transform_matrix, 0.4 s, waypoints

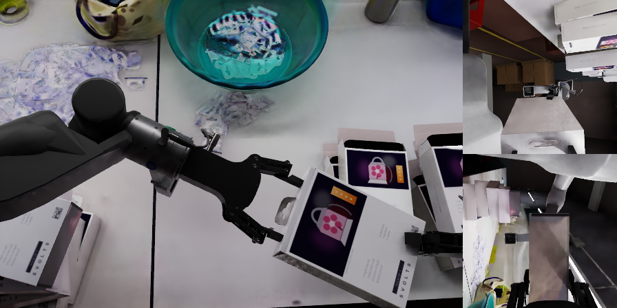R 215 -144 259, 11 97 20, -9 -19 98, 48. L 259 18 298, -42 -89 -21, 90 -43 1, 70. Camera 124 95 803, 38 -3 -92, -5 -100 1
right matrix: -0.990 -0.088 0.107 0.215 0.122 -0.193 0.974 -0.144 -0.066 0.977 0.202 0.259; gripper: 0.048
left matrix: 0.096 0.904 -0.416 0.259 0.183 -0.427 -0.885 0.018 -0.978 0.008 -0.207 0.298; gripper: 0.070

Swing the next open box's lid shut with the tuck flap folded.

right matrix: -0.990 -0.088 0.108 0.215 0.123 -0.190 0.974 -0.144 -0.065 0.978 0.199 0.259; gripper: 0.006
left matrix: 0.098 0.905 -0.414 0.260 0.184 -0.425 -0.886 0.019 -0.978 0.010 -0.208 0.296
